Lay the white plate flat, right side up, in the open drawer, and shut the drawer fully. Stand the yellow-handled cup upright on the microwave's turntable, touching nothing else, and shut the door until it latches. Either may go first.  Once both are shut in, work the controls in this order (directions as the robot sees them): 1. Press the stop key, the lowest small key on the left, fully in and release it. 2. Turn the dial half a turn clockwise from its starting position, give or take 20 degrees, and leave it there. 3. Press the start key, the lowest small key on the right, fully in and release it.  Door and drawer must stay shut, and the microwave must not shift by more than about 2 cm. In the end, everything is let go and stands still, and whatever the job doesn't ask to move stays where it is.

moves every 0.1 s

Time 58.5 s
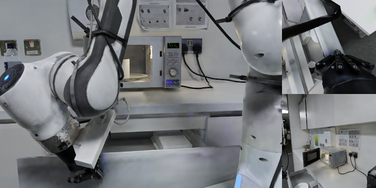C511 R474588408535579551474560425000e518438389

R484510545503495496500
R484509543503496497500
R484509547503495496500
R484509549504494495500
R484509551504493494500
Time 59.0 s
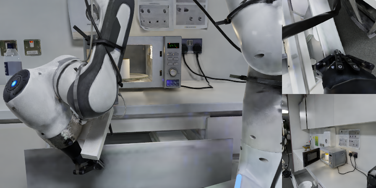C511 R472588423535574557484565426000e516440392

R485509541503495495500
R484510542503494495500
R484510545504493495500
R484510549504491494500
R485510540503494496500
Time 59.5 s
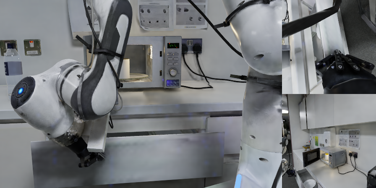C511 R470588438534569564495569428000e514443396

R484510543504494495500
R484510546504493495500
R483510551505491494500
R484510542504493495500
R484510544504493495500
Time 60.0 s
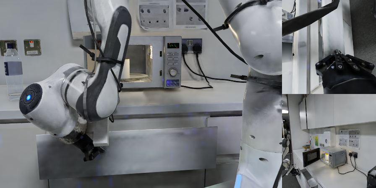C511 R469588452532563571507573432000e512446399

R484510547504493495500
R484510549504492494500
R485511542504493495500e485520509
R485511539503494496500e485520508
R486511534503494497500
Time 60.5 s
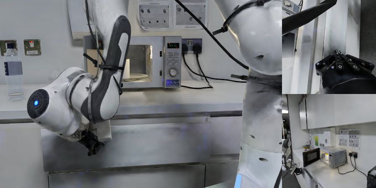C511 R467588466530557576517575437000e510449403

R486511530502495497500
R486511525502495498500
R487511522502496498500
R487511519501496499500
R487511517501496499500
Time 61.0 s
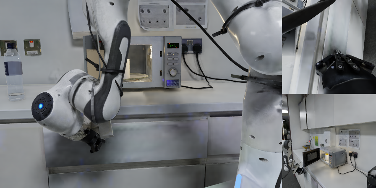C511 R466588473528554579523576440000e509451404

R487511516501496499500
R487511515501497500500
R487511515501497500500
R487511513
R488511511
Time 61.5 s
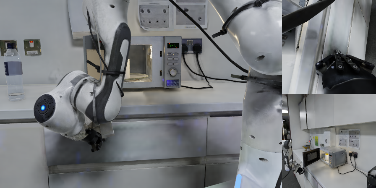C511 R466588476528552581525577441000e508452405

R488511508
R488511507
R488511506
R488511506
R489511505
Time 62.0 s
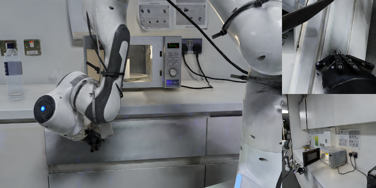C511 R464589477527553581526577442000e507453405

R492509504
R496506503
R498503504
R500501504
R500500504
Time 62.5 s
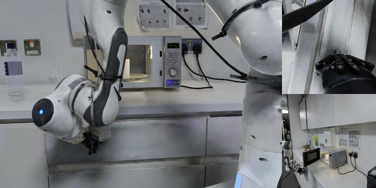C511 R463591477526553581526577442000e506455404

R501500504
R501500504
R501499504
R501499504
R501499504
R501499504
R501499504
R501499504
R495484487500500499500
R490469470499500497500
R488449459498499492500
R491433450498499488500
R499444458498500490500
R508439463497500486500
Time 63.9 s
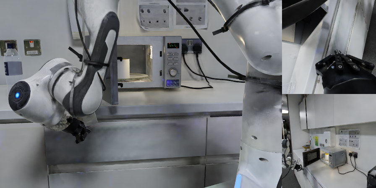C511 R454576468527551581535574442000e509449398

R517435468496499481500
R521429474494499476500
R521424478493499474500
R521425487493499473500
R521429495492500473500
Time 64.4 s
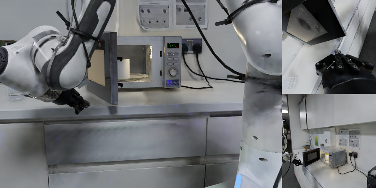C511 R456551466539546580556557440000e516440393

R523437503492500473500
R524444509492500472500
R532457512491498473500
R539468513490497474500
R547480512491493476500
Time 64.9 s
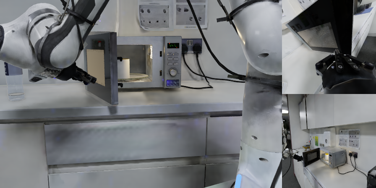C511 R462533474549537579574530439000e520437392

R553487511492490477500
R545493502494491484500
R546496501493490485500
R548497503493488484500
R542496501494490487500
